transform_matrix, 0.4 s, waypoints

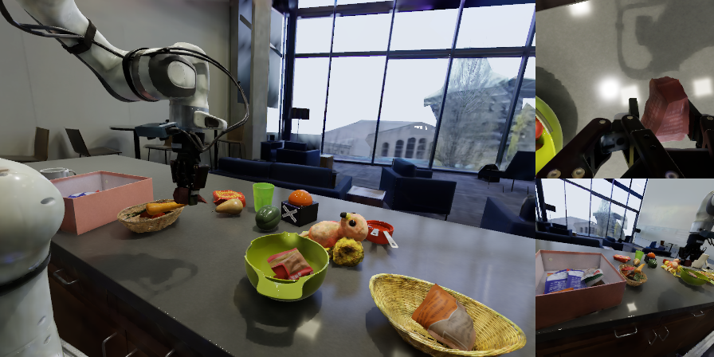R 347 -25 177, -9 -3 -100, 33 94 -6, 43. Camera -127 -444 382, 89 39 -23, 41 -91 4
matrix: -0.938 0.335 -0.094 0.347 0.339 0.941 -0.028 -0.025 0.079 -0.058 -0.995 0.177; gripper: 0.043

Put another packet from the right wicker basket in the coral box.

matrix: -0.952 0.291 -0.094 0.343 0.293 0.956 -0.011 0.049 0.087 -0.038 -0.996 0.176
